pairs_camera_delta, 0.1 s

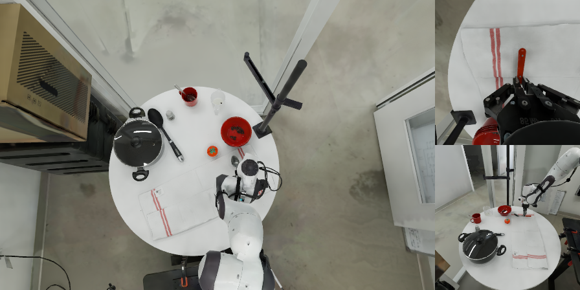R 123 161 1379, -1 21 98, -92 37 -9, 13. Camera 1424, 0 -21 -98

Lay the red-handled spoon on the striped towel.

position x=+2 y=-4 z=+14 rotation rx=+0.3 ry=+0.3 rz=-0.7 grip=-13
